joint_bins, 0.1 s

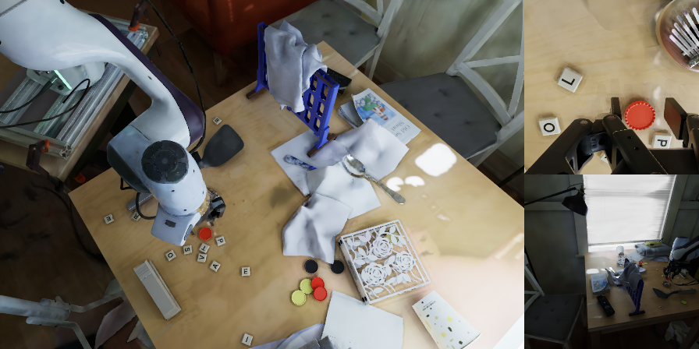R joints -48 38 15 -110 -15 145 24, 516 -331 26, -2 3 -100, 73 69 1, 47. Camera 738 -534 820, -14 43 -89, 95 30 0

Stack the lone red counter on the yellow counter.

128 128 128 128 128 128 128 137
